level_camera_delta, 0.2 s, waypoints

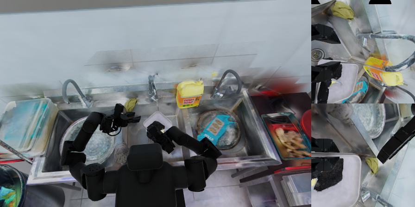R -59 1112 458, -44 70 56, 72 -10 69, 10. L -149 1025 547, 53 65 55, 79 -14 -59, 50. Camera 1254, -1 84 54, 100 2 0

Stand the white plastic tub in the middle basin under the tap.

R450495490501483500490 L494512500492500512499
